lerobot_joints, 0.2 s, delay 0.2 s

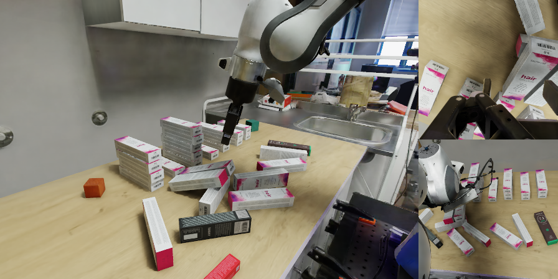R joints 23 -10 -13 -147 -6 151 -15, 488 88 149, 23 4 -97, -48 88 -8, 65. Camera 135 569 365, 62 -70 -35, -75 -66 2
{"j1.pos": 22.6, "j2.pos": -10.4, "j3.pos": -12.8, "j4.pos": -147.4, "j5.pos": -6.2, "j6.pos": 150.9, "j7.pos": -15.0, "grip.pos": 74}

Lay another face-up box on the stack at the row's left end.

{"j1.pos": 26.4, "j2.pos": -18.6, "j3.pos": -11.7, "j4.pos": -160.3, "j5.pos": -6.9, "j6.pos": 142.4, "j7.pos": -30.1, "grip.pos": 74}
